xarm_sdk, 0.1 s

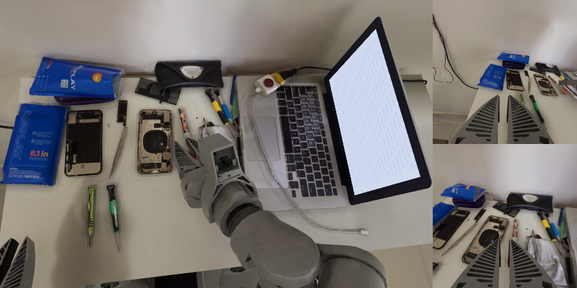R 559 -30 48, 69 28 -67, 30 -95 -9, 17. L 387 240 95, 88 -8 -46, 1 -98 17, 17. Camera 369 -2 609, 32 -16 -93, -10 -99 13
right.set_servo_cartesian([559.3, -29.7, 48.3, -172.0, -47.7, 11.6])
right.set_gripper_position(120)
left.set_servo_cartesian([387.0, 239.5, 95.5, 159.4, -60.3, 18.5])
left.set_gripper_position(119)

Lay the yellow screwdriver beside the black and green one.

right.set_servo_cartesian([606.4, -73.6, 52.5, -176.3, -48.1, 16.6])
right.set_gripper_position(127)
left.set_servo_cartesian([387.1, 239.6, 95.5, 159.4, -60.3, 18.4])
left.set_gripper_position(126)
